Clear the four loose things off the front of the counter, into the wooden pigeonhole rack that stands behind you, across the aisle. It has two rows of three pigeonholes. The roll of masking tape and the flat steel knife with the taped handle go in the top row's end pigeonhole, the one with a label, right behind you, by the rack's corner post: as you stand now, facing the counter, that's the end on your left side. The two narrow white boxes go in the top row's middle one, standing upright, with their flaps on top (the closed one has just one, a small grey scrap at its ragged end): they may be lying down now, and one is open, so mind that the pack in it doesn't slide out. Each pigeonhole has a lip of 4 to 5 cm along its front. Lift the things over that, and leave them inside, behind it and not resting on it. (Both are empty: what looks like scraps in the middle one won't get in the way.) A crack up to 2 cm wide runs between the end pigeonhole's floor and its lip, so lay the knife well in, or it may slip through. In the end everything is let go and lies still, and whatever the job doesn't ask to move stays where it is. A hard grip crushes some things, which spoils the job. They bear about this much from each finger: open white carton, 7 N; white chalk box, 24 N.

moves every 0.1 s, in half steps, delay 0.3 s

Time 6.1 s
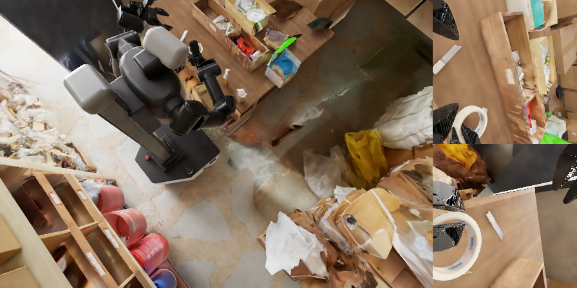C577 R456834487463552577590501543015e508783357 L434807516577559524531499405093e369795425

R503490506
R501492504
R500494503
R499496501
hold
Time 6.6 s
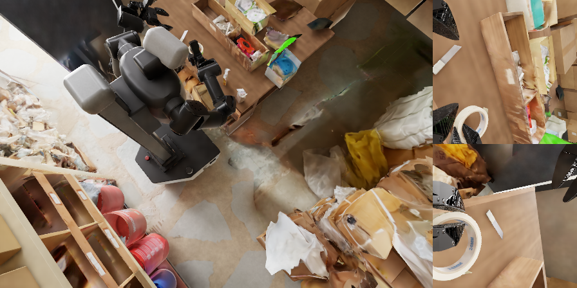C577 R457834487463552577590501543015e508783357 L434807516577559524531499405093e369795425

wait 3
R500500497503498500490e502502493
R502504485507496502490e503508479
R505514463508490503490e504518456
R503520441510484502490e505524437
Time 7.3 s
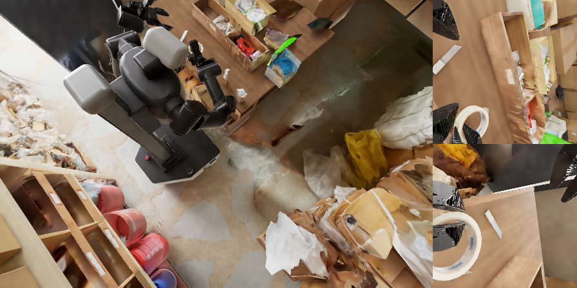C577 R457833487463551577590500543015e508783356 L434807516577559524531499405093e369795425

R500522419514478501490e505524418
R491528390516470499490e504524400
R480540354512464495490e501518387
R465548320510454491490e499510375
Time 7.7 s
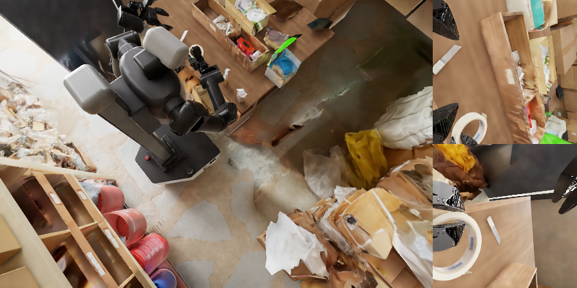C577 R457834479455544577586497552015e509786347 L434807516577559524531499405093e369795425

R449554283506444486490e497498371
R444566247501438480490e496486369
R441568220497430479490e493474372
R448568198491424478490e494464382
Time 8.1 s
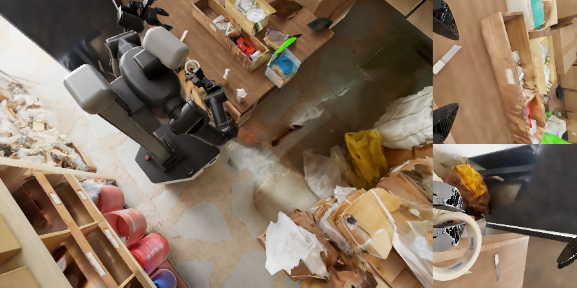C577 R451841447434540564565487575015e510789324 L434807516577559524531499405093e369795425

R464560189487422477490e495454392
R486548193483424478490e498448405
R505532214483428481490e499446421
R521518248484434482490e501448435
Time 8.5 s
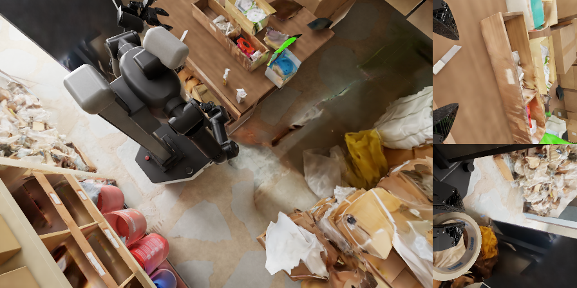C577 R441853396419551528521481596015e509784301 L434807516577559524531499405093e369795425

R529506292484444485490e501456451
R528498349488458489490e502466466
R519496410495476494490e501478480
R508498464497490497490e500490492
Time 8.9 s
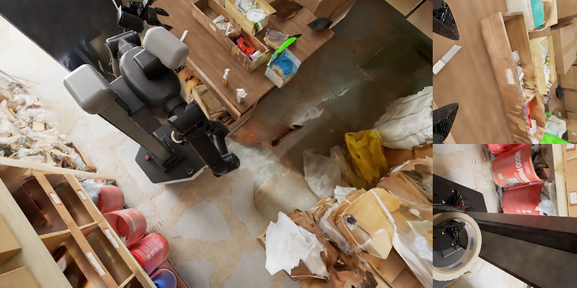C577 R442861336427564478466493594015e509774285 L434807516577559524531499405093e369795425

R502500487
R500500494
R500500494
R500500494
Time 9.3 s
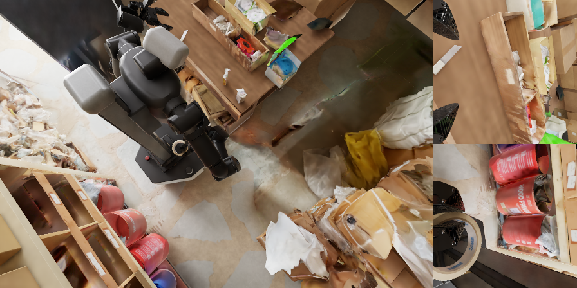C577 R446860316436567461448500586015e510769280 L434807516577559524531499405093e369795425

R500500494
hold
R481504482496500501490e493502498
R428512441488498505490e475510490
R355510385477496510490e449518479
R286490332468494515490e423520467
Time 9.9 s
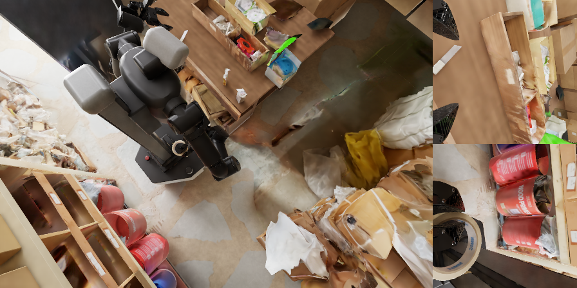C577 R446860315436566460448501585015e509769280 L434807516577559524531499405093e369795425

R237452295466490519490e400512457
R329450366478492514490e435504472
R317414361481490517490e428496470
R266374328484488515490e399482459
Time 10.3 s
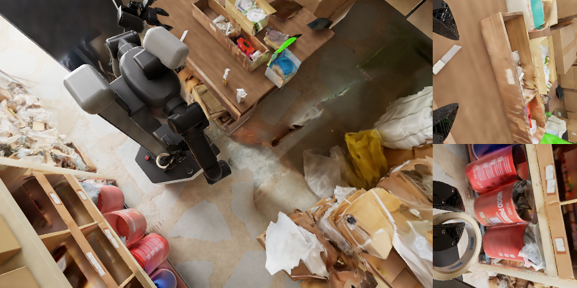C577 R422863296435558451446510583015e501772276 L434807516577559524531499405093e369795425

R311370363487490522490e424482466
R331344386492494521490e428470468
R311314387499496517490e409454464
R347320409497494524490e432462472
